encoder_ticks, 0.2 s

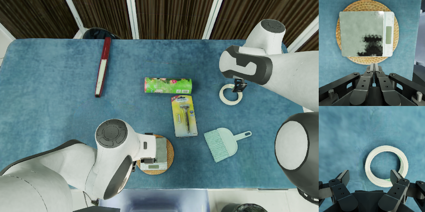R joints -7 36 4 -104 -3 139 38, 647 -284 57, -1 0 -100, -99 -10 1, 76. L joints -18 -9 -13 -171 -16 163 23, 285 95 74, 0 -5 -100, -99 -11 0, 1. Camera 183 3 829, 38 3 -92, 10 -99 1
1973,2452,2092,866,2011,3629,2480,76,1843,1947,1901,108,1871,3903,2308,1

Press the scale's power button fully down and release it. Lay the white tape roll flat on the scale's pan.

1975,2479,2091,880,2010,3646,2480,44,1838,1937,1862,101,1898,3886,2238,0
